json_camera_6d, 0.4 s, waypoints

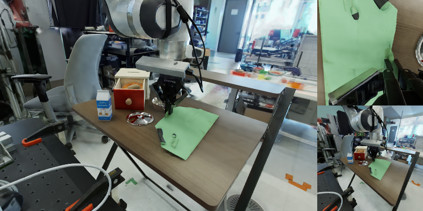R 33 15 562, -3 90 44, -89 -23 40, 9. Camera 302, 4 -91 -41
{"arm": {"position": [0.033, 0.015, 0.562], "rotation": [-0.462, 0.372, -0.805, -0.886, -0.229, 0.403], "gripper": 0.009}}

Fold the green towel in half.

{"arm": {"position": [0.027, 0.028, 0.575], "rotation": [-0.462, 0.372, -0.805, -0.886, -0.229, 0.403], "gripper": 0.000}}
